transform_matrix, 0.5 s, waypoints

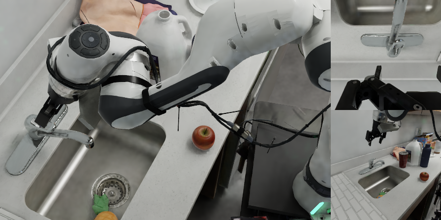R 679 50 260, 41 -11 -91, 26 97 0, 88. Camera 289 636 1252, 11 -53 -84, -98 -20 -1
matrix: -0.875 0.261 0.408 0.679 0.237 0.965 -0.108 0.050 -0.422 0.002 -0.907 0.260; gripper: 0.088

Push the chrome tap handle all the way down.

matrix: -0.877 0.263 0.402 0.681 0.238 0.965 -0.110 0.051 -0.417 0.000 -0.909 0.257
